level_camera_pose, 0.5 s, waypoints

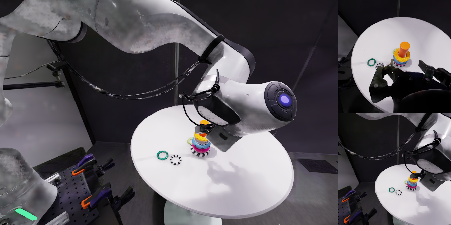R 170 325 427, -5 70 71, 100 1 6, 88. Camera 514, 0 48 88, 100 1 0
R543581357495570571600501506088

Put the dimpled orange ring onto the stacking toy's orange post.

R543581356496571570600500506088
